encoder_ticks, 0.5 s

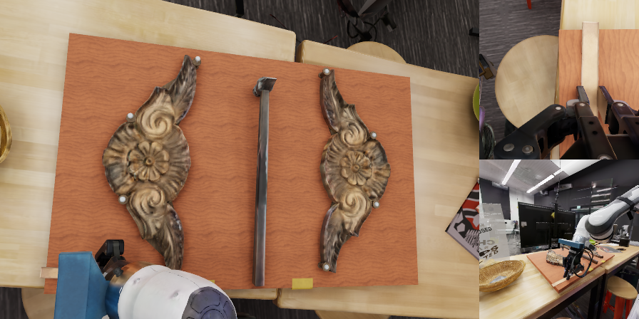R joints 34 -23 0 -156 37 145 100, 339 287 49, 3 45 -89, 99 -10 -2, 17. Camera 449 193 732, 12 -24 -96, -5 -97 24
2435,1781,2045,275,2467,3693,3189,17

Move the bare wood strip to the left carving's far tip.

2402,1789,2039,400,2403,3582,3240,0
